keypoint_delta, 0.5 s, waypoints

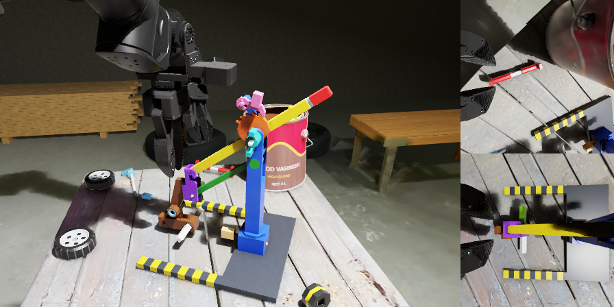R -110 307 604, 2 100 2, -30 2 -95, 29. L -79 377 929, 24 86 -44, -61 -22 -76, 30. Camera 467, 0 41 91, 100 0 0

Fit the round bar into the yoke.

R500500500501500505498501496 L493550517515460458486495470
